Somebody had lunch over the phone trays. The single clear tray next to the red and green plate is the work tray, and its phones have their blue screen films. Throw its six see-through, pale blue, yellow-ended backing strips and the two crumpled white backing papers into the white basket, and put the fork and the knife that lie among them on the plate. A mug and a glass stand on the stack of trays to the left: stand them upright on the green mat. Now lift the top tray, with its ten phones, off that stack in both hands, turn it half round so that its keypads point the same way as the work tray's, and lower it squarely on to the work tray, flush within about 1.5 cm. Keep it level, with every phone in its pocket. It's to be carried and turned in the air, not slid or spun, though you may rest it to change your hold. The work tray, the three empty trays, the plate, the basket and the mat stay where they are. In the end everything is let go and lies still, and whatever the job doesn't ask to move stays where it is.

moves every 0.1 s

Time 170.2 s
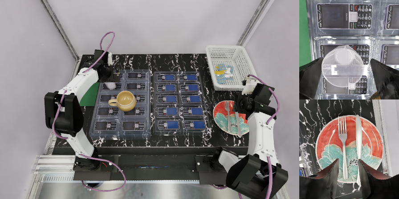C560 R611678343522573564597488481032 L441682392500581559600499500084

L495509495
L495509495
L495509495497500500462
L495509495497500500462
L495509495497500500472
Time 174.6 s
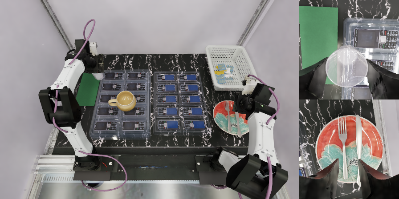C560 R611678343522573564597488481032 L420674404497578563600501504063

L465506514494503499490
L465507513494503498490
L465507512494503498490
L466508512494504498490
L467509511494504498490
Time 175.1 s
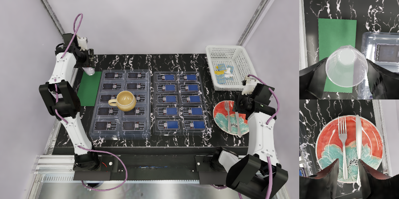C560 R611678343522573564597488481032 L405674414496578562600502504063

L471518509494504498490
L475527506493504497490
L486539499493504497490
L493545496494503496490
L500545494496503497490
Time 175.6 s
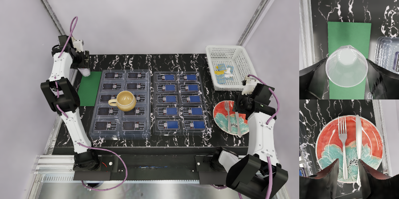C560 R611678343522573564597488481032 L396684417496581558600502503063

L502542496498503497490
L501533499500503497490
L501525501501502498490
L500520502502502498490
L500521499
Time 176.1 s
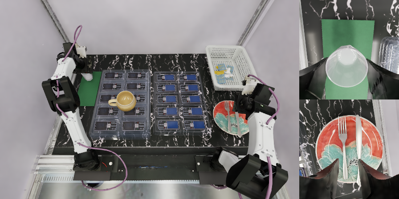C560 R611678343522573564597488481032 L396694417497581558600502502063

L501521497499502497490
L501520496499502497490
L501517497499501497490
L501520495498501497490
L501521494497501497490
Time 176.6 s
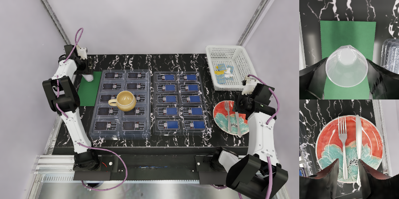C560 R611678343522573564597488481032 L396696417497580559600503502063

L501520494497501497490
L502520493497501497490
L502518493497501497490
L501516493497501497490
L501514493497501497521
